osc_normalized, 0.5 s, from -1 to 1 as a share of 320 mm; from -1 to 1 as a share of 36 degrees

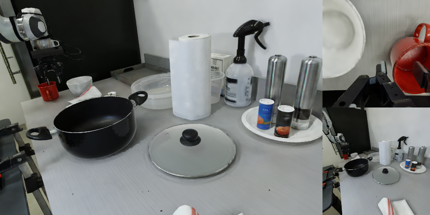R 412 495 86, -1 -2 -100, -100 7 1, 44. Camera 255 -683 384, 51 74 -43, 79 -60 -10

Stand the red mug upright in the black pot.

[0.001, -0.001, -0.048, 0.000, 0.000, 0.000, 0.07]
